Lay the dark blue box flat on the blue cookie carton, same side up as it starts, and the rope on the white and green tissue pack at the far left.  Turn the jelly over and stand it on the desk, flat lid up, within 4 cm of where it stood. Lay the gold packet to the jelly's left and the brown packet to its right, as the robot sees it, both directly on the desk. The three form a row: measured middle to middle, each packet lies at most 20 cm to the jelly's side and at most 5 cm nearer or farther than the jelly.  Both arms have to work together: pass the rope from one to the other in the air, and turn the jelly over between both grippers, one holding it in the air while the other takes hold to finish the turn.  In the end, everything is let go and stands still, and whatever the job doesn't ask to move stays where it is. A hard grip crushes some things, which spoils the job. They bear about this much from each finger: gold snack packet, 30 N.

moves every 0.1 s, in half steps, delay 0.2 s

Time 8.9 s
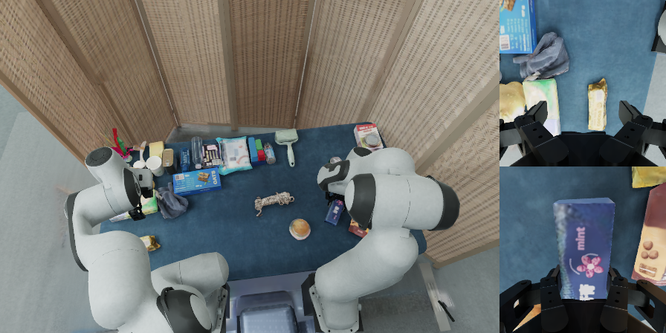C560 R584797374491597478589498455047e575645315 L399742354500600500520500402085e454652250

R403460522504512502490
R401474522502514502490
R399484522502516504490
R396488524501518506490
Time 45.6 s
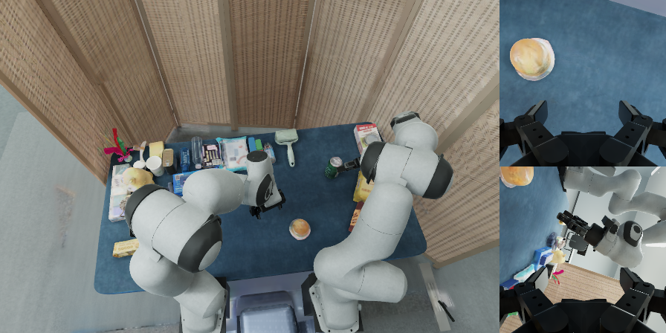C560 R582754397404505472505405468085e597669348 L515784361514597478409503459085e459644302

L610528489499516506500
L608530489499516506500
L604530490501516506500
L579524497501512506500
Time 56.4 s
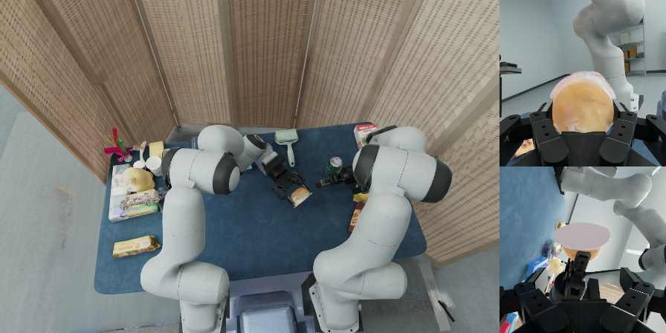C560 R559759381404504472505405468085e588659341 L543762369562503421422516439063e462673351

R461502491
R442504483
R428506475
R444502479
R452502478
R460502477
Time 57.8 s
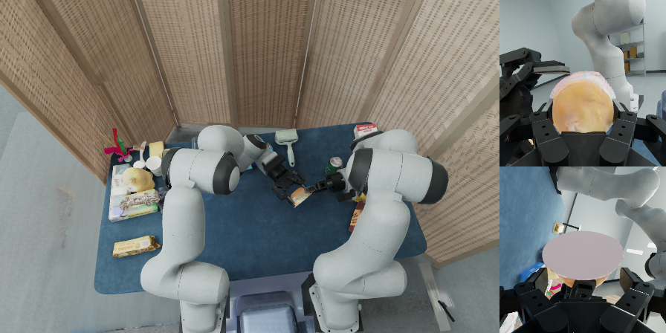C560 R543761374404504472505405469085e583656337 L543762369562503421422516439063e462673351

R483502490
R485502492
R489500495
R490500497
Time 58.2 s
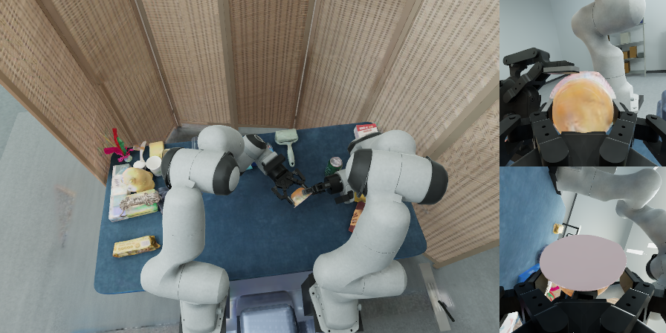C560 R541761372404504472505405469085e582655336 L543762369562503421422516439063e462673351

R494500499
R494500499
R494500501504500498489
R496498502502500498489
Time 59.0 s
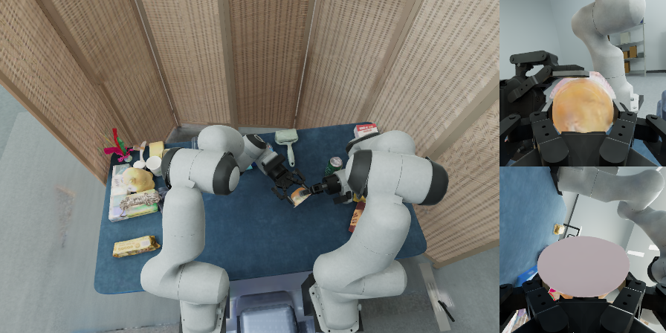C560 R539761372404505472505405468070e581655335 L543762370562503421422516440063e462672351

R504500500500500500460
R502500500500500500460
R502500500500500500460
R502500500500500500460
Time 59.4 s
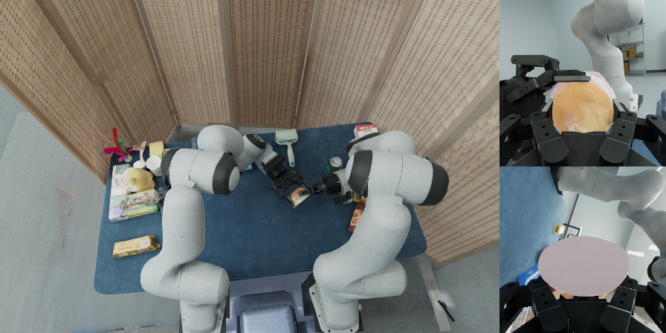C560 R539761372404505472505406468062e582655335 L543762369561503421422516440063e462672350

hold
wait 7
L502502500500500502519
L502502500500500502519
L490496513500500502519
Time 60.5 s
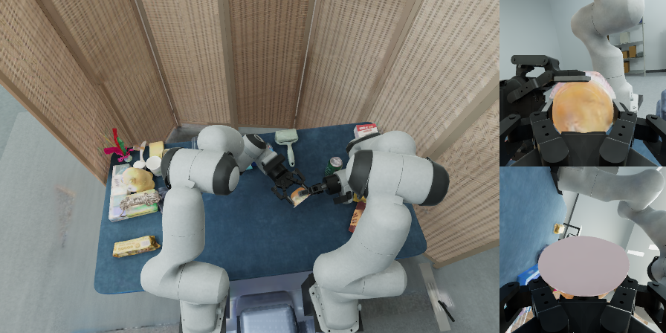C560 R539761372404505472505405468062e582655335 L543762369561503421422516440063e462672350

L479492526500500502512
L462486546
R498496498 L448480562
R498496498 L435476575
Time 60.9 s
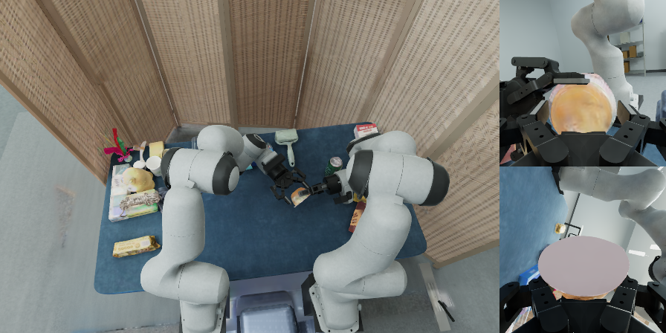C560 R540762372404505472504406467062e582655335 L543761370562503421422516439082e462672350

R498496498 L428478578
R501504494488502497490 L421486571501500506500
R501512490477504493490 L416494562501496510500
R502522486461508487490 L409506539502492516500
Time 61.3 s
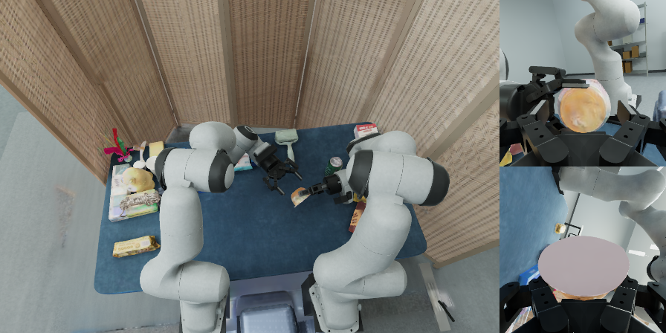C560 R540762372404505472504405468062e582655335 L535756379563503423423517438082e458672351

R504532482452512482490 L401512520503488523500
R506540483448514480490 L400514498505484527500
R508542483446516477490 L399514482506480531500
R508542485444518477490 L401516472508478535500
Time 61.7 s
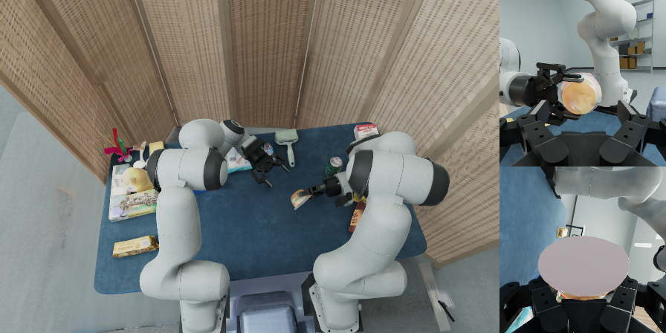C560 R540764370404507474498401483062e582655335 L523757386567508427426512434082e454670350

R506540487444518477490 L401516466508476535500
R503540488444518479490 L402518464508476535500
R501540488446520479490 L400518464508474535500
R499540490446520479490 L400518464508474535500
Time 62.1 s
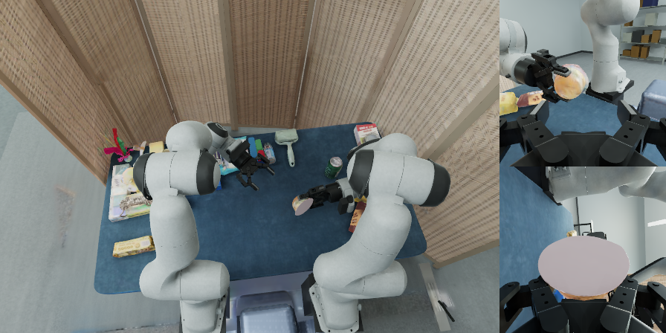C560 R541769367403511477486401509062e582655335 L509759384573521435433504426082e450662342

R499542488446518477490 L401518466508476533500
R499542488444518477490 L401516466508476533500
R499542490444518477490 L403516468506476533500
R499542490446518477490 L403516470506476535500
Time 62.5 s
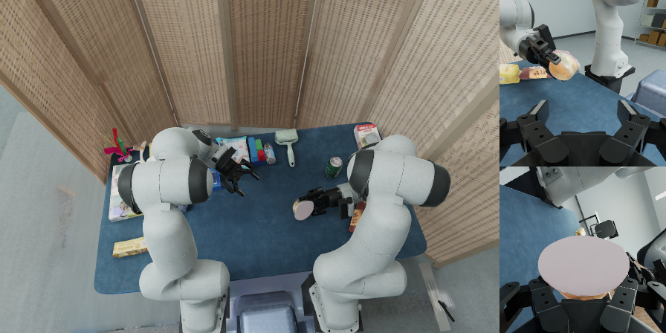C560 R542774365403516480478409535062e582655335 L495762380577535447444498417082e447654331

R501542488446518477490 L401516470506474533500
R501544488446518477490 L401514472508474533500
R501544488444520477490 L401512470508474533500
R501544488444520477490 L401512470508476533500
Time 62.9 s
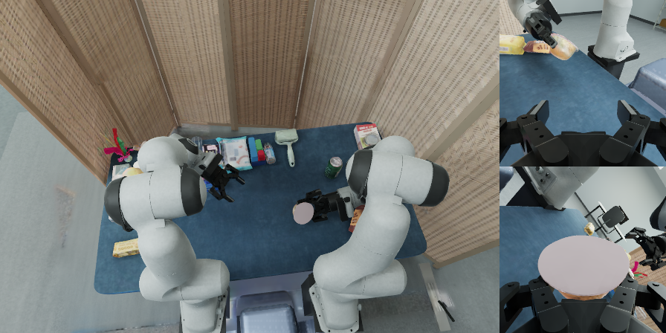C560 R543780362404522482472424559062e581654335 L481765376577548458456492410082e445648320

R502546486444520479490 L403510470506476533500
R504546486446518479490 L403510472506476533500
R504548486446518477490 L403510472506474533500
R504552486444518477490 L403510472508474533500
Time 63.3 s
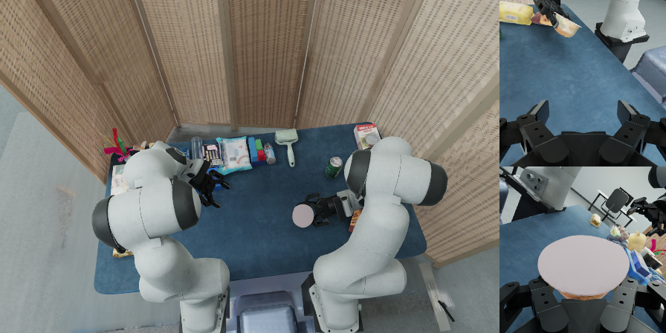C560 R543784360405527482470445578062e581655335 L467768372573562470470490405082e443645308

R504554486444518477490 L401508472508474533500
R504558484444518477490 L401508472508474531500
R504562484444518477490 L403506472506474531500
R506572487452516480490 L403508472506476531500
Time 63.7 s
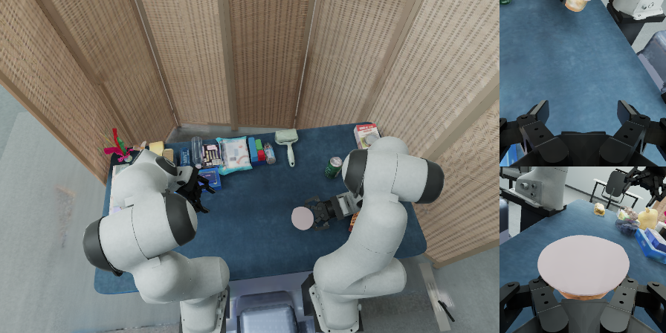C560 R544789357407533481471471591062e580656337 L454771369565573482485490402082e443643298

R505582489460514483490 L403508472506476531500
R505580495473510489490 L403508472507476529500
R504576500483506492490 L403508472507478527500
R503568504489504495490 L403510470507480525500
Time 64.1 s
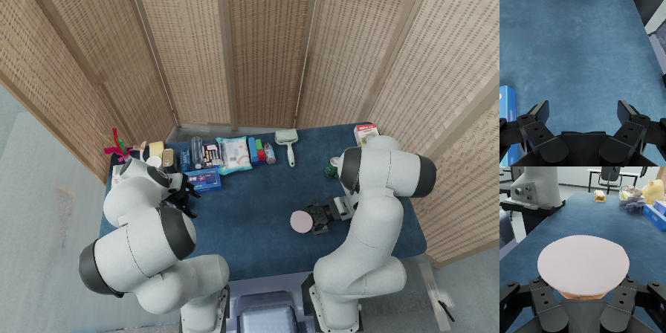C560 R544797355409536480475493597062e578659341 L440774365555583492499491400082e444642289

R501562508492502497490 L405510468505482523500
R499548508 L405512466504484521491
R499538508 L405514466504484521491
R499528506 L405514466504486519492
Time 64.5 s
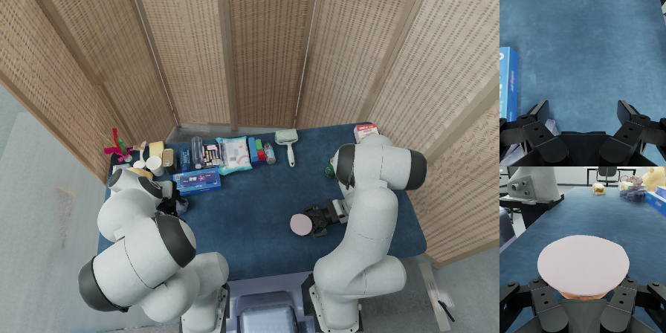C560 R545803354409537479477499597062e578664348 L426777360546589500510495401081e445642284

R499522506 L405516466502488514500
R499518506 L406516464503492512500
R499518506 L404520462503496510500
R500518504 L402526460501500508500
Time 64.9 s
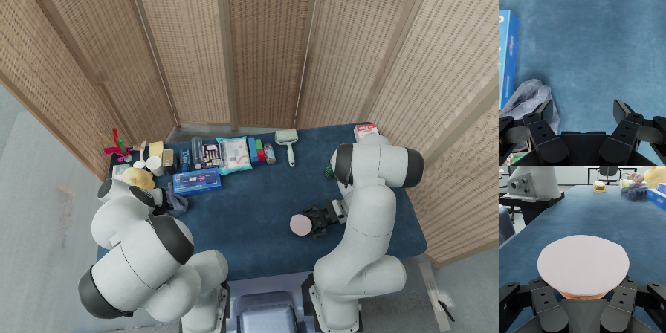C560 R545805354410537479477499597062e578666350 L414780355538592505519498402072e445642282

R498516500 L403532456499502506500
R498510498 L399538455498504504500
R498506498 L395542455496504503500
R500500500 L388542456494506503500
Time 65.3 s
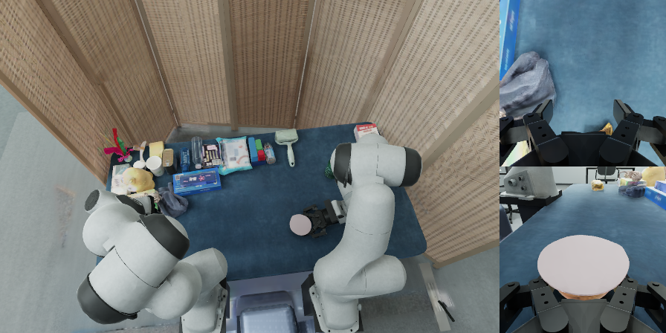C560 R545807355409537480478499597062e577667351 L403781350535593510523502403072e443642283

L386544456492506503500
L386544456492506503500
L388544456492506501500
L411536467494506501500
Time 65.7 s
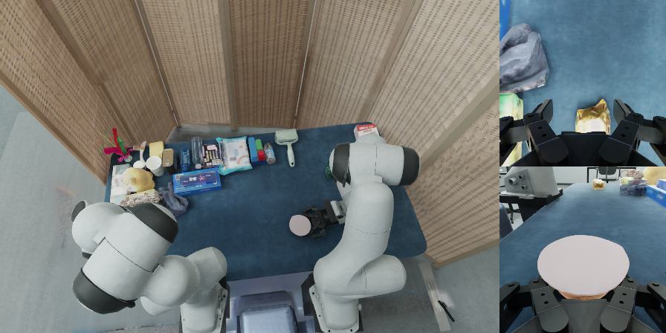C560 R544808355410537479477500597062e577668352 L391786344534593511523503403072e438643288

L421536472494506501500
L432536480496506500500
L436534482
L440532483
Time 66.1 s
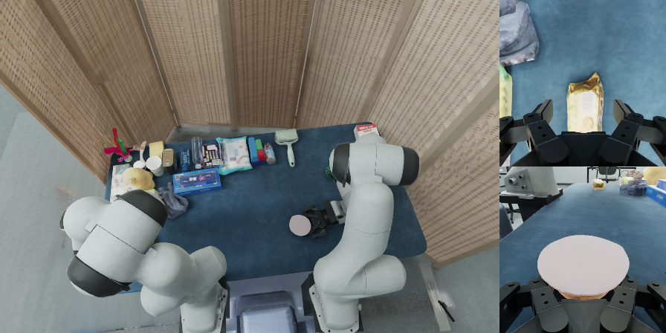C560 R544808355410537479477500597062e577668352 L382790338533594509522501402072e432644295

L447534486
L457534491
L463534493
L466534496
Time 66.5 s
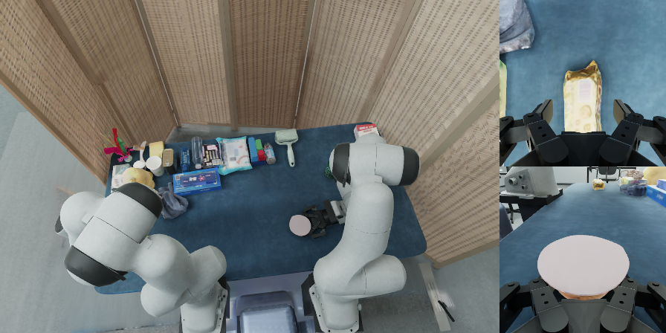C560 R544808355410537479477500597062e577668352 L377793336534594508521501402072e429645300

L466534496
L468534496
L468530498
L470526498
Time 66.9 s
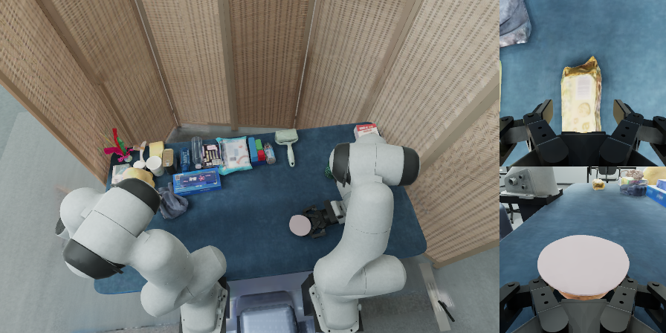C560 R544808355410537479477500597062e577668352 L376796336534594508522501402072e426646303

L470520500
L471516503
L471514503
L473514503
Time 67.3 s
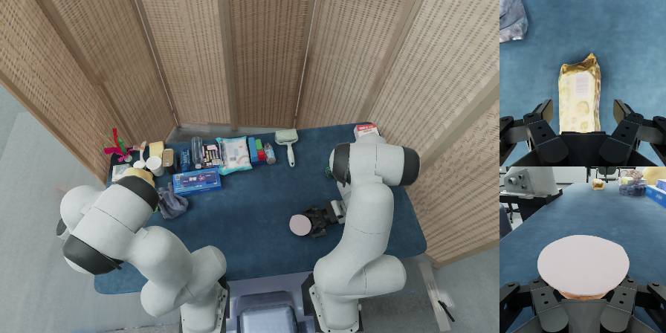C560 R545808355410537479477499597062e577668352 L376797335534594508522500402072e425647306

L478514501
L484514498
L492510499
L498504500
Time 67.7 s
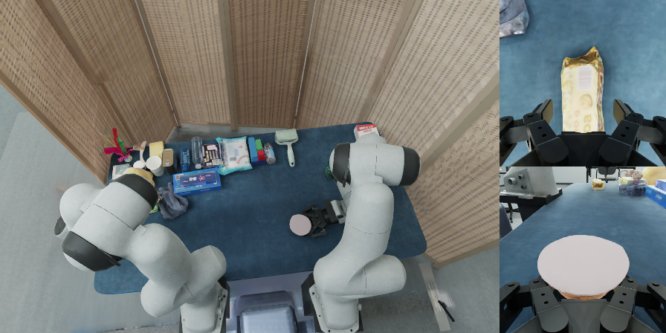C560 R545808355410537479477499597062e577668352 L373798336534594507520500402072e424648307

hold
L504494500
L504492500
L504492500
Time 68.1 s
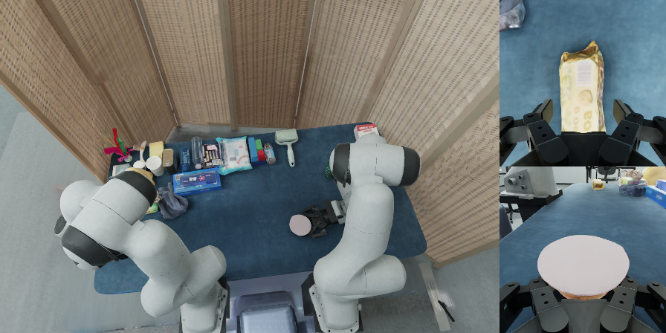C560 R544807355409537479477499597062e577668352 L372800335534594506519499402072e422649310

L504492500
L504492500
L504492500
L504492500
L504492500
L504492500
L506494501
L506496499
L506500497
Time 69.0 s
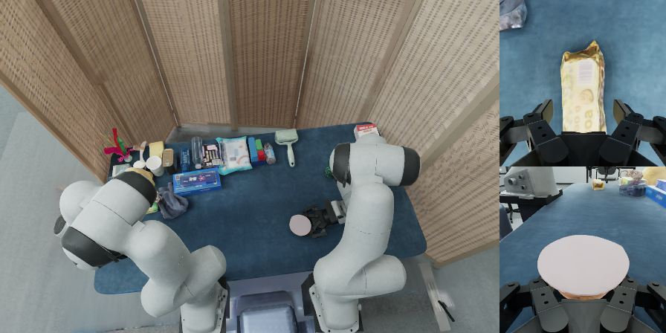C560 R544807355410537479477499597062e577668352 L372799336534594507520500402072e422649309

L504500497
hold
hold
hold
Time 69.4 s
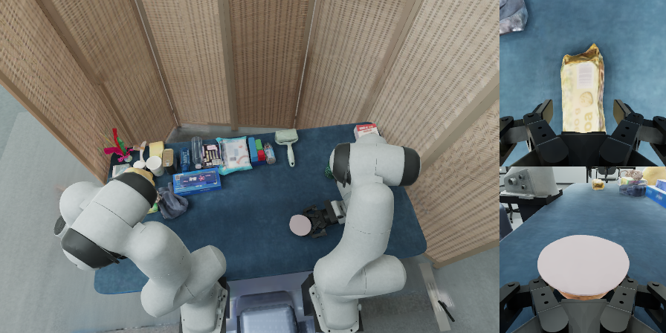C560 R544807355410537479477499597062e577668352 L373799336534594507520500402072e423649309

hold
R500500500500500500524
R500500500500500500524
R500500500500500500524
R500500500500500500518
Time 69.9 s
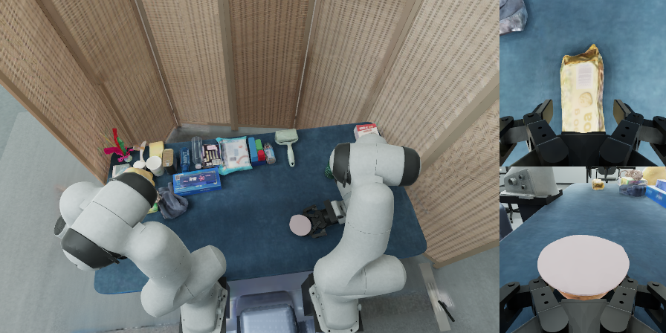C560 R544807355410537479477499597065e577668352 L373799335534594507520500402072e423649309

R518494504
R535490506
R555484511
R571480513
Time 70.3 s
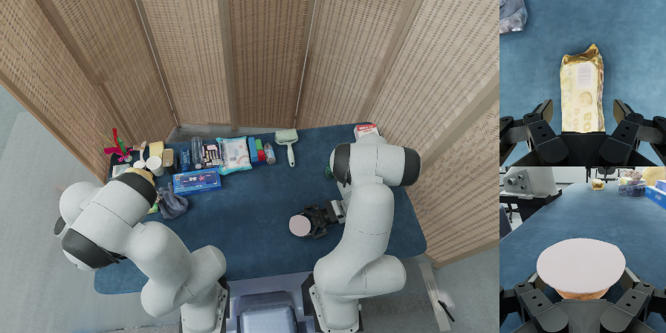C560 R545807355410538480478499598085e577667351 L373799335534594507520500402072e423649309

R576470517
R576466519
R576456519
R574448517
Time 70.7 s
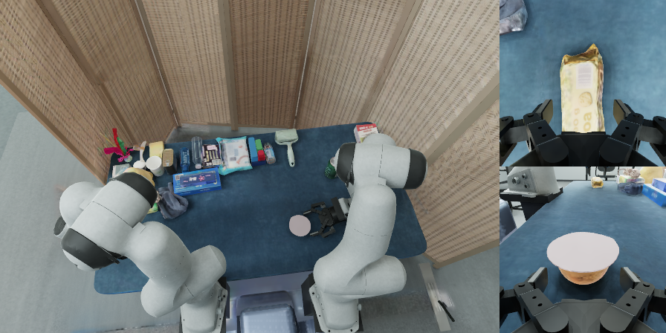C560 R553805357410539480478499598085e580665349 L373799335534594507520500402072e423649309

R574442517498496502500
R577438515500494500500
R581442512504486497500
R586448506507478493500
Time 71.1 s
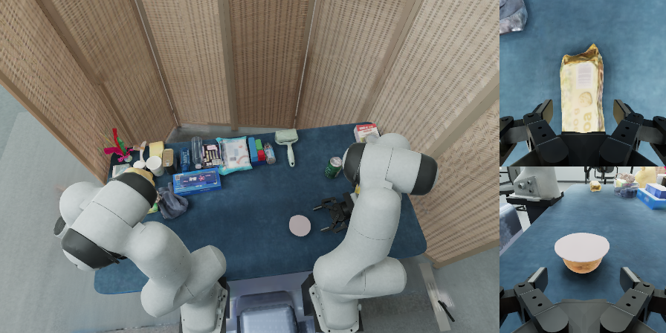C560 R564798360410539480478499598085e583662345 L373799335534594507520500402072e423649309

R589462501512470487500
R589474497512464483500
R583486494515460480500
R580496492517456478500
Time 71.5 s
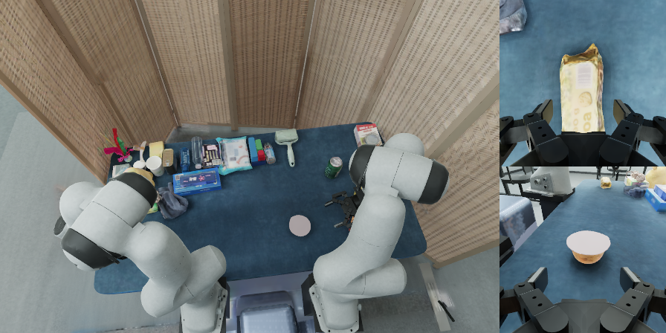C560 R576791361415545473468496595085e585658339 L373799335534594507520500402072e423649309

R576504491519454476500
R574508489521452476500
R572510489521452476500
R572510487521452478500
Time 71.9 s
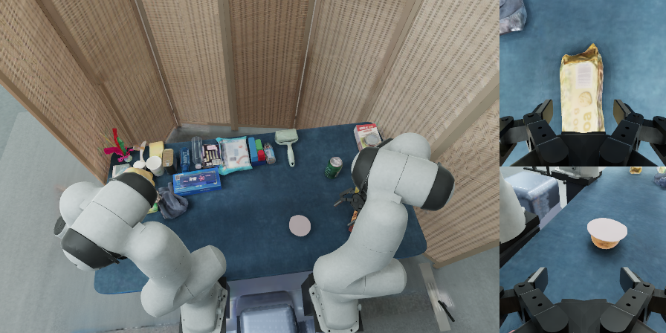C560 R587789360428557462450494586085e584655335 L373799335534594507520500402072e423649309

R574508487521452478500
R572508485521452478500
R571508482521452478500
R569508480521452478500
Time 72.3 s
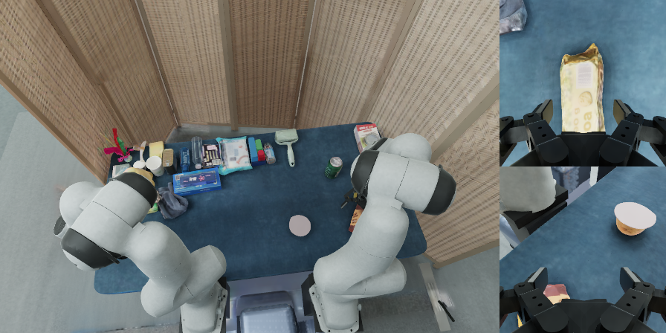C560 R597790360445570454431494572085e583652331 L373799335534594507520500402072e423649309

R563512479519454480500
R555514480516460484500
R547514481514464488500
R534512484509474491500
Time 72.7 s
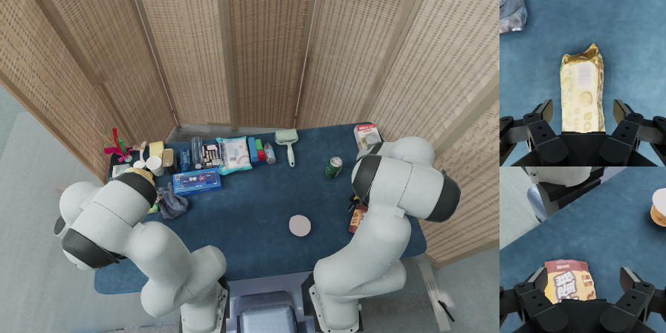C560 R606791359465580452417497555085e582650326 L373799335534594507520500402072e423649309

R526516487505480495500
R520520488502486498500
R520522488502488498500
R520526488500488498500
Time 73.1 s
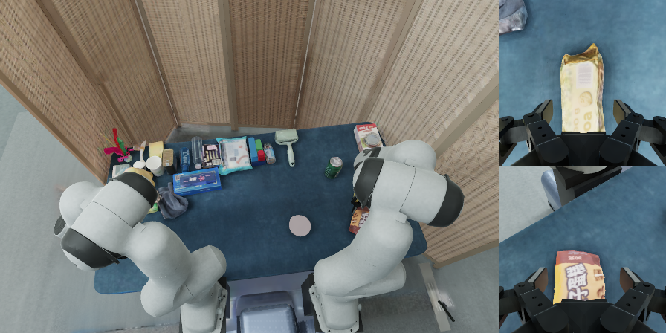C560 R610793358474584453412499547085e582649323 L373799335534594507520500402072e423649309

R520528488498488498500
R520530488498488500500
R519528490496488500500
R519526490496490500500
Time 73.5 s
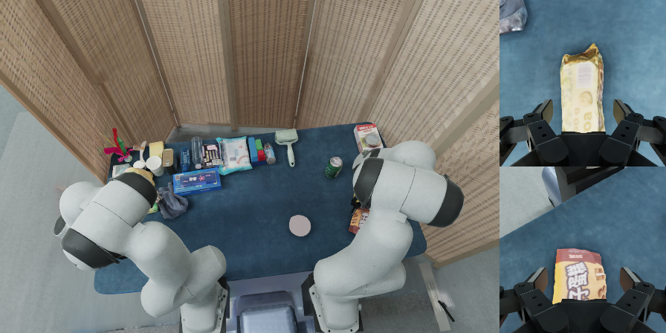C560 R610794358475585454411499546085e582649323 L373799335534594507520500402072e423649309

R519522492496490500500
R517520494496492500500
R517518494496492500500
R517518494496492500500
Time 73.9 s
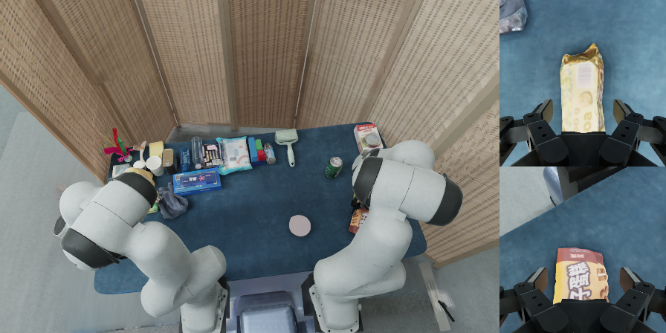C560 R610795357476585454411499545085e582649324 L373799335534594507520500402072e423649309

R515516494496492500500
R514512498496494500500
R512506501
R508500503
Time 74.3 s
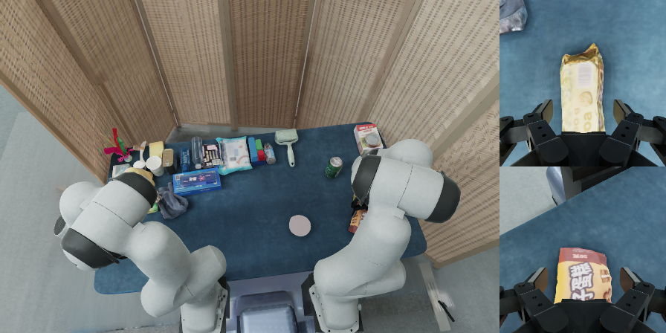C560 R611797356477585453410499543085e582650326 L373799335534594507520500402072e423649309

R503496504
R500494502
R498494500
R496494498
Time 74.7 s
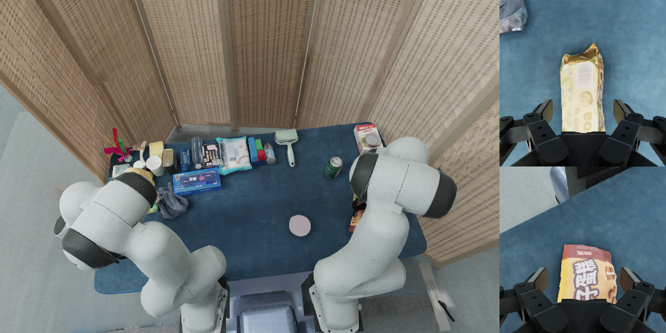C560 R613798357478585452409500541085e581651328 L373799335534594507520500402072e423649309

R497494496
R497494496
R494494497
R496494498
R496496498
R496496500
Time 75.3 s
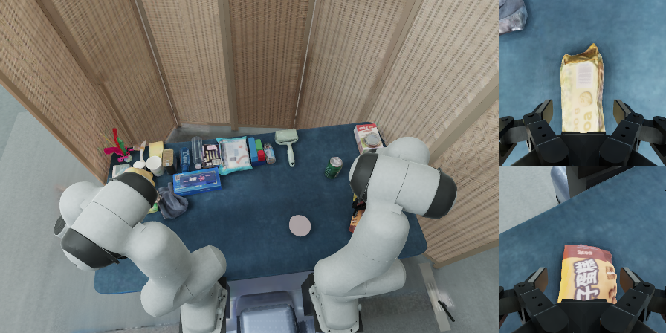C560 R613798357478585451409500541085e581651328 L373799335534594507520500402072e423649309

R498496500
R488506484 L500518500
R480516469 L500536500500498500500
R470530450502502500500 L500548500
R465544441 L502560500
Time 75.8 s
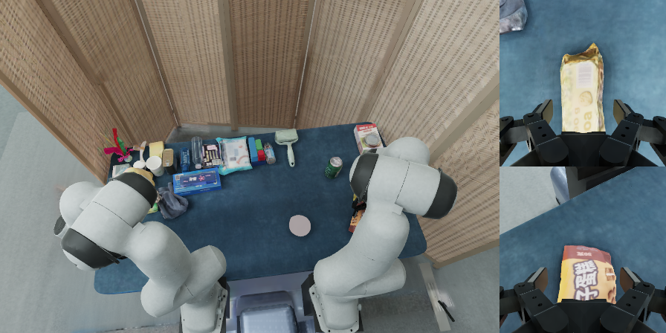C560 R612798356477584451409500541085e581651328 L372799335534594507520500402072e423649309

R471552456 L504560500
R479558473 L502556502
R487552492 L498546504
R494552503 L496536503
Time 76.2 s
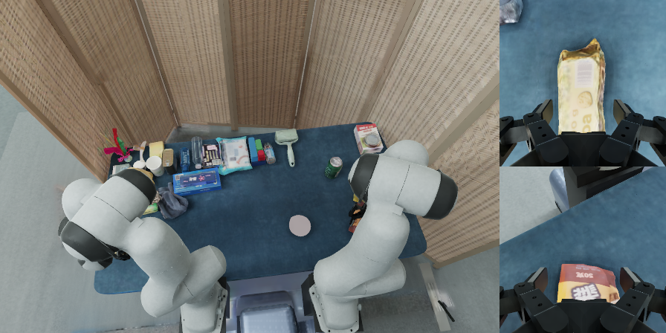C560 R609803348477584450409500541085e581651328 L373804335533594506522499402072e421651313

R500548504 L493528505
R504544502 L494522503
R504536502 L496520503
R505530505 L496518503
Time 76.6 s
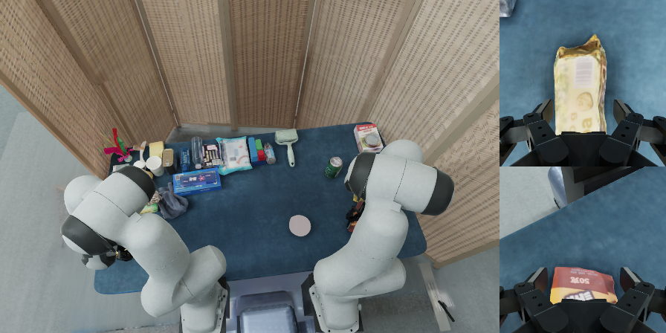C560 R607806347478584451409500541085e581652330 L373807335533594505521498402072e419652316

R503526508 L498518504
R503524510 L498516502
R503524510504504500460 L498514502500500498485
R503524508504504500460 L498508502500500500485
